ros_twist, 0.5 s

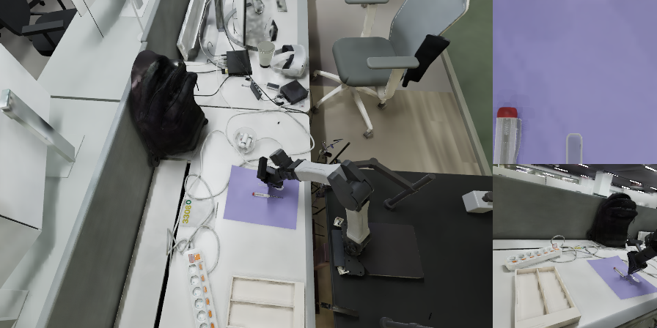R 329 -266 22, 56 -4 -83, -8 -100 -1, 9. Camera 415 208 1155, 2 -45 -89, -100 -6 0

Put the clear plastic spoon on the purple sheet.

twist: {linear: {x: 0.001, y: -0.001, z: -0.001}, angular: {x: 0.00, y: 0.00, z: 0.00}}
gripper: {position: 0.024}
